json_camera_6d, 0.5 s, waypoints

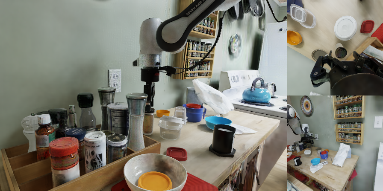R 24 56 710, -1 99 14, -17 14 -98, 87. Camera 292, 3 -98 -19
{"arm": {"position": [0.024, 0.056, 0.710], "rotation": [0.986, 0.034, -0.163, -0.166, 0.139, -0.976], "gripper": 0.087}}

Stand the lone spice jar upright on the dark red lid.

{"arm": {"position": [0.022, 0.079, 0.719], "rotation": [0.985, 0.061, -0.159, -0.167, 0.177, -0.970], "gripper": 0.087}}
